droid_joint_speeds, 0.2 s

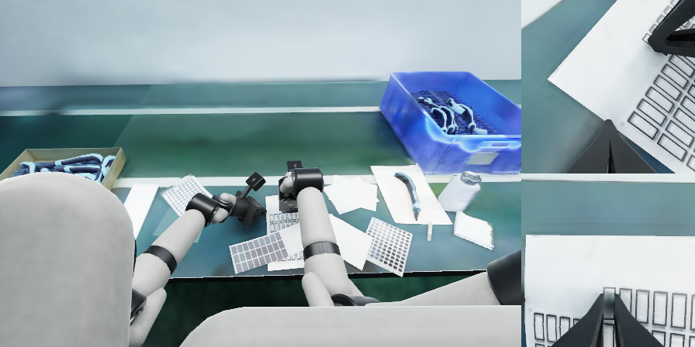R joints 11 -26 -10 -95 -28 68 1, 559 -36 39, 46 1 -89, 4 -100 0, 8. L joints -8 22 -23 -83 4 24 -42, 551 55 14, 33 -69 -65, -81 -56 18, 0. Torso joints 683. Base. Camera 63 62 653, 72 0 -70, 0 -100 -1

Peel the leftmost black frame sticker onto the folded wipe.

[0.01, 0.02, -0.01, -0.03, 0.00, 0.00, -0.04, 0.97, 0.00, 0.00, 0.00, 0.00, 0.00, 0.00, 0.00, 1.00, 0.000, 0.000, 0.000, 0.00]
